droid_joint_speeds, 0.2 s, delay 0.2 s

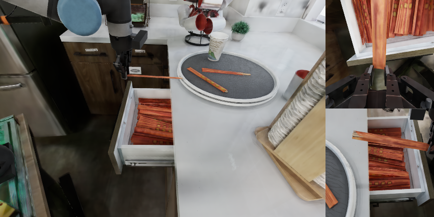R joints -195 -83 112 -118 -86 34, 512 19 75, 0 8 -100, -76 -65 -5, 19. Camera 277 -500 407, 47 56 -69, 78 -62 3

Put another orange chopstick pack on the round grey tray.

[-0.10, 0.58, -0.91, 0.33, 0.15, -0.08, 1.00]
